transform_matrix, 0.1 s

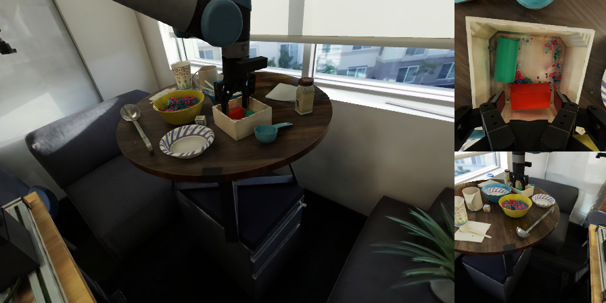R 679 -145 52, -6 6 -100, -98 18 7, 68. Camera 220 -591 361, 53 60 -60, 68 -72 -11
matrix: -0.182 -0.981 -0.063 0.679 -0.982 0.178 0.064 -0.145 -0.052 0.073 -0.996 0.052; gripper: 0.068

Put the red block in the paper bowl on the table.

matrix: -0.183 -0.981 -0.071 0.678 -0.982 0.179 0.066 -0.144 -0.052 0.082 -0.995 0.041
